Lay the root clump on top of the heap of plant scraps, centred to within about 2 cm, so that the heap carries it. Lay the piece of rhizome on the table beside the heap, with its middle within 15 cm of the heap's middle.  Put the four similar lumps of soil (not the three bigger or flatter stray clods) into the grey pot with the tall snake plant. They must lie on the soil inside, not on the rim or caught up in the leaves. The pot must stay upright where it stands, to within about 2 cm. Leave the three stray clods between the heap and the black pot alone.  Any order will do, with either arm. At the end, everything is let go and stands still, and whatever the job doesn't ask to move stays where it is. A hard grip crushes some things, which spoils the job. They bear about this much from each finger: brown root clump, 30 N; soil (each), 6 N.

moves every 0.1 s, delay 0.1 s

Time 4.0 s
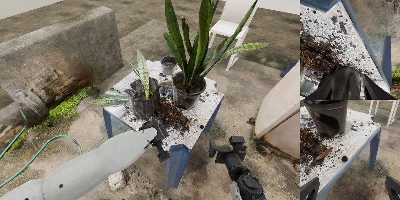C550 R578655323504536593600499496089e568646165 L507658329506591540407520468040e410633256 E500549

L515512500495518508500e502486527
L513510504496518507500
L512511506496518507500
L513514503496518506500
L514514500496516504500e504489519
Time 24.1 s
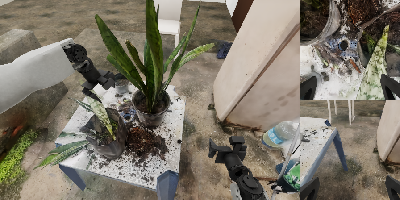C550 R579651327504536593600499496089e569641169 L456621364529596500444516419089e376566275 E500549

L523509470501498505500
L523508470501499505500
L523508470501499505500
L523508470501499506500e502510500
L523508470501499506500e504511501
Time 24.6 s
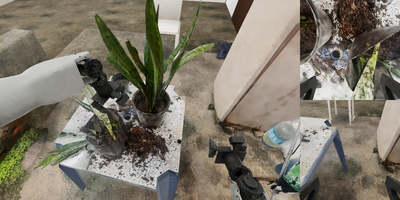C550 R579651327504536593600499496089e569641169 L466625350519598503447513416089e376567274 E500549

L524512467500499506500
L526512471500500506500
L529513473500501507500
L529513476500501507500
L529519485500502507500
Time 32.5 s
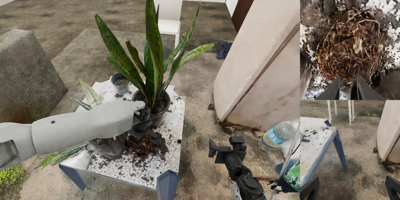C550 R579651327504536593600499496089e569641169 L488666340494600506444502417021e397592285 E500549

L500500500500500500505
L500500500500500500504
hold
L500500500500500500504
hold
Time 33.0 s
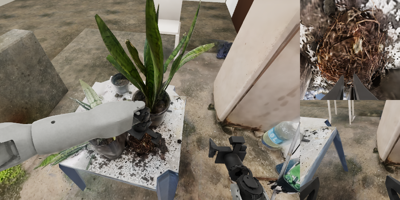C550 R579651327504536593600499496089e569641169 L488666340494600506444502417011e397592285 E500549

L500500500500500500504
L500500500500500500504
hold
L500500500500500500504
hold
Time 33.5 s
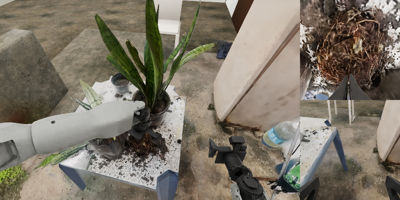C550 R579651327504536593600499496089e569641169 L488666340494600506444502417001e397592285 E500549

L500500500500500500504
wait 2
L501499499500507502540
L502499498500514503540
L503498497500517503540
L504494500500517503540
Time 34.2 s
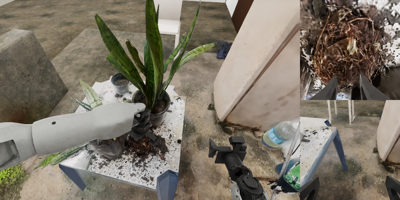C550 R579651327504536593600499496089e569641169 L487668338492599506433499425043e397591286 E500549

L503494499500517504540
L504494500501517504529
L506494499500517503513
L506495497499517504500e505503503
L505496498500517504500e505505502
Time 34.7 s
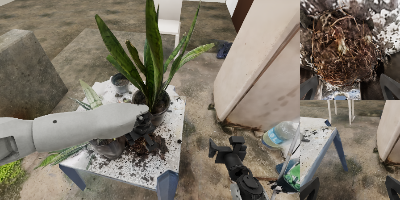C550 R579651327504536593600499496089e569641169 L487666338486599508415493448087e397588288 E500549

L507498497500517503500
L506498495498517504500
L505497496498517504500
L505494501500510502500e504502502
L504495503501503501500e503504500
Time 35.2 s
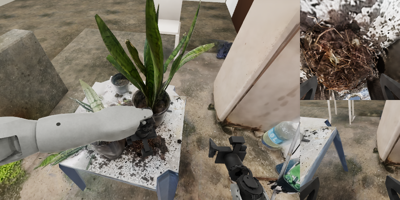C550 R579651327504536593600499496089e569641169 L489666336483598510405487472087e399589289 E500549

L503498501
L502502497
L502502497
L502500499
L502500499
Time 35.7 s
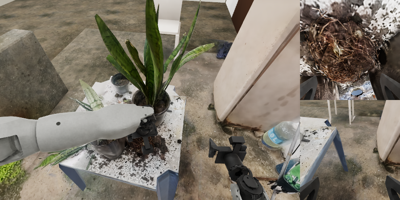C550 R579651327504536593600499496089e569641169 L490664337483598512405487472087e399589289 E500549

hold
hold
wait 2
L499513501500501499500
L499523501
L499527499
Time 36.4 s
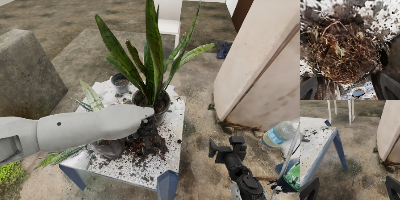C550 R579651327504536593600499496089e569641169 L490667337484598512405488473087e400590289 E500549

L498521499e503517491
L499515501e502517491
L499515499
L498514499
L496513501
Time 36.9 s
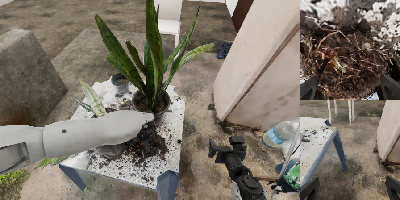C550 R579651327504536593600499496089e569641169 L491673337485598512404489473087e401596286 E500549

L495514500500501501500
L494515499e500510492
L494515500e500511492
L494518498
L496515496
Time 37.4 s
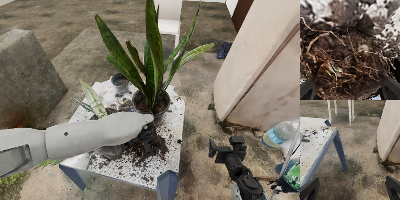C550 R579651327504536593600499496089e569641169 L489677338484598513404488473087e401598285 E500549

L498510497499500500494
L500502499500500500494
L500501499500500500489
L500501499500500499489
L500501499500500500489
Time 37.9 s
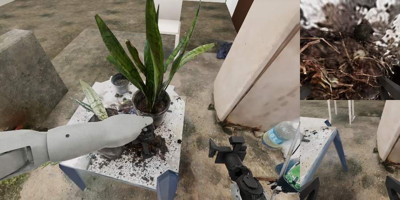C550 R579651327504536593600499496089e569641169 L489679338484598513404488474077e402599284 E500549

L500501500500500500489
L500501499500500500489
L499501500500500500489
L499501500500500500494
L500501500500500500494
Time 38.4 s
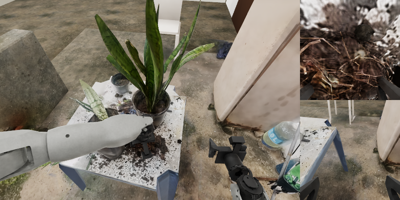C550 R579651327504536593600499496089e569641169 L489679338484598513404488474072e401599284 E500549

L500501500500500500494
L500501500500500500504
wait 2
L501492499
L502483498
L504469497
L508458496
L505467504
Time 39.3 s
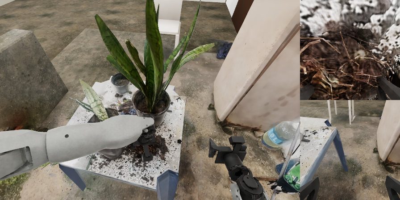C550 R579651327504536593600499496089e569641169 L491674332484598509404486475072e401598285 E500549

L501480510
L499493505
L498495504
L498495504
L498495504
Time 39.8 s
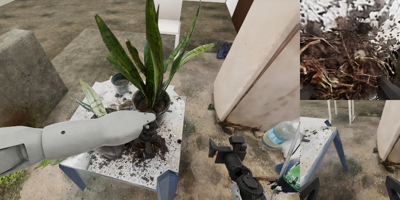C550 R579651327504536593600499496089e569641169 L492670333485598511404488476072e401596286 E500549

L498495503
L499496503
L499498502
hold
hold
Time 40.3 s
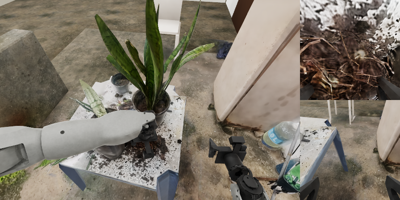C550 R579651327504536593600499496089e569641169 L491669334484598511404487475072e400595285 E500549

hold
L502481493500499496500
L504463485500498493500
L501448482499497490500
L496445484499496489500
L491445492499495488500
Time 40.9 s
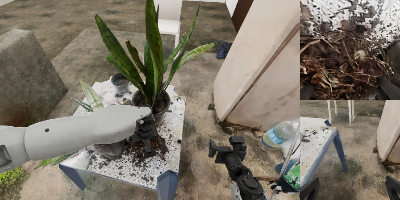C550 R579651327504536593600499496089e569641169 L493651329496600509404499470072e393590283 E500549

L489446499499495488500e471470487
L484449511499495488500e474469488
L479450521500495489500
L473464525500495492500
L471480520498496494500
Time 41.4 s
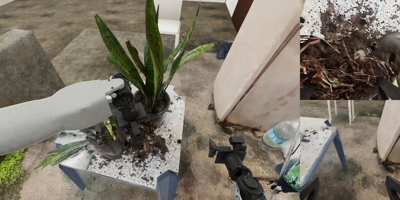C550 R579651327504536593600499496089e569641169 L485626334515599508409517462072e382578277 E500549

L470487520498497495500
L481494512498498497500
L480494513499498497500
L477492517499498496500
L472491519498498496500
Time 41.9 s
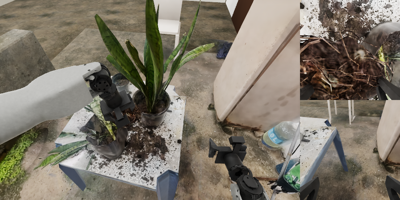C550 R579651327504536593600499496089e569641169 L475622341521598505411521459072e376574271 E500549

L478494514499498498500
L478495515499498498500
L477494518498499497500
L472491521497498496500
L480493516499498498500
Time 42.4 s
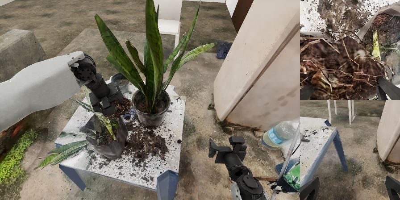C550 R579651327504536593600499496089e569641169 L462619350524597502413523456072e374571269 E500549

L480493516499498499500
L479493519498499498500
L477490523497499497500
L482493518
L487493518499499498500
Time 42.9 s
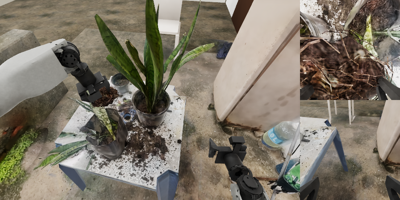C550 R579651327504536593600499496089e569641169 L448615360525597500416522450072e373569269 E500549

L487493522498500497500
L484491528498499497500
L487493521
L493492521499499498500
L492493526497500498500
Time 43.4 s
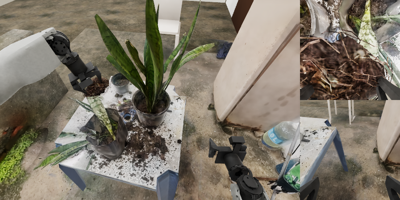C550 R579651327504536593600499496089e569641169 L441612369527596498417522448072e376567274 E500549

L492492534497500497500
L495494524e510490516
L500496524499500498500e511489518
L501493532500500497500
L498493541499499497500
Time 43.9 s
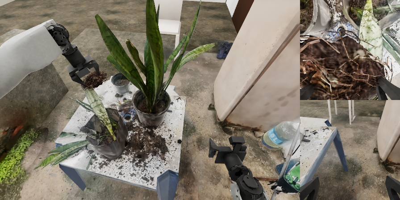C550 R579651327504536593600499496089e569641169 L436611382530595494419522446072e382565282 E500549

L503496526
L510504524499500499500
L511512528498500499500e525494525
L508515535498499499500e532492531
L514516531499499501500
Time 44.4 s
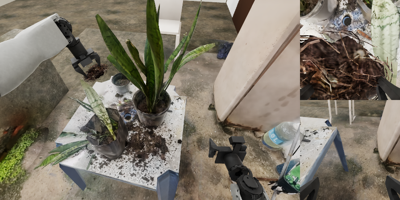C550 R579651327504536593600499496089e569641169 L435615396529595491420519443072e393565294 E500549

L518521526500498501500
L517528522499498502500
L518536512498498503500
L517540505499497504500
L515542500499496504500
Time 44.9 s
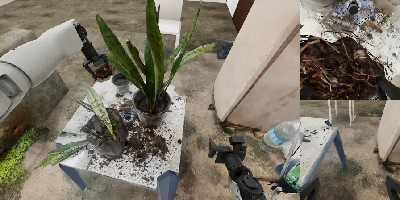C550 R579651327504536593600499496089e569641169 L442626406525597493422516439072e405567302 E500549

L510527498499498502500
L508527494499498504500
L509531491500497505500e498506497
L510535490501497506500e497508496
L510522492
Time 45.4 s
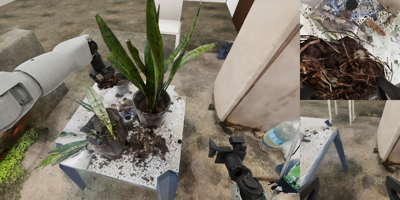C550 R579651327504536593600499496089e569641169 L444640404517598494425509435072e406571302 E500549

L506523490501499504500
L508529486502497506500
L508532484502497508500
L507525486500499504500
L504522489500499504500
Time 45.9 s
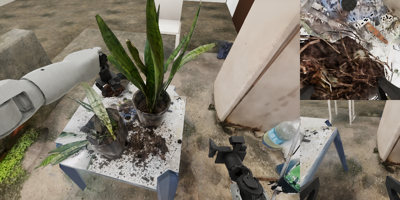C550 R579651327504536593600499496089e569641169 L447653398506600497427502432072e405575300 E500549

L502520490501499505500
L502517492501499505500
L505514493501499503500e501512496
L503512494501499503500e502512496
L505512493
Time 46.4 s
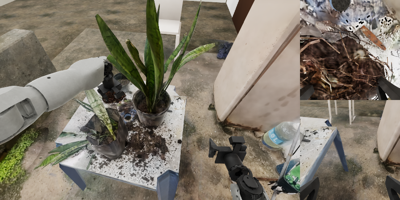C550 R579651327504536593600499496089e569641169 L448659397499600501429500430072e405578299 E500549

L503513492499500502500
L501511494499500503500
L503511494500500503500
L504509495
L504505497
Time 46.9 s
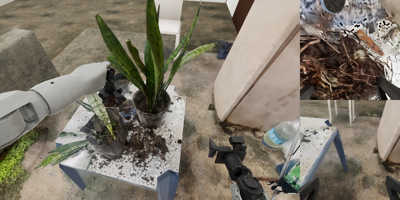C550 R579651327504536593600499496089e569641169 L446665393493600499430495429072e405581298 E500549

L503504497
L503503498
L503503498
L503503498
L503503498
L502502499
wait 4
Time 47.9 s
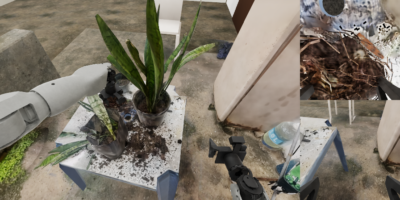C550 R579651327504536593600499496089e569641169 L447665393494600499430495429072e406581298 E500549

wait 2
L502510503501500505500
L503521505501500510500
L508522505501500509500
L510518502501501505500
L504514500500500503500e510515499
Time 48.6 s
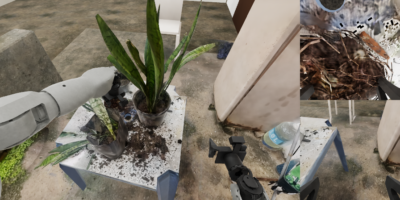C550 R579651327504536593600499496089e569641169 L450673394484599501429489430072e410583300 E500549

L500510500500500503500e508514498
L497507499500499502514
L498503499499500501513
L497501499499500501508
L497501499
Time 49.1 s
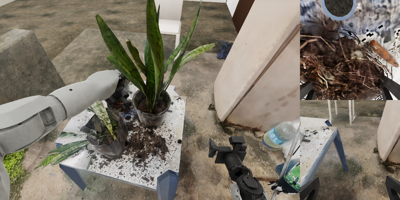C550 R579651327504536593600499496089e569641169 L450674395482598502430489429084e413587300 E500549

L496501499
L497501499
L498491500499499498500
L499482501499499496500
L500469503498500490500
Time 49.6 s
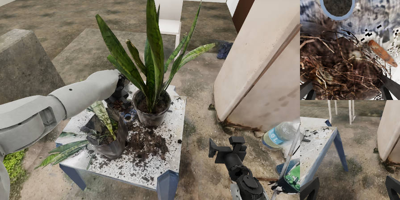C550 R579651327504536593600499496089e569641169 L450673394484599500430489429084e412586300 E500549

L497458507499500486500
L493456510499499484500
L491462510498500484500
L494481505499500490500
L495495502
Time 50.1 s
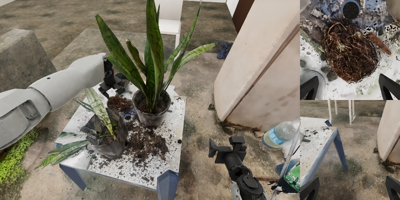C550 R579651327504536593600499496089e569641169 L450653399510599498429505430084e406581299 E500549

L498502499
L500503498
L501502499
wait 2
R491501502501496496495 L498489507499500497500
R483502503503492492495 L495477516498501494500
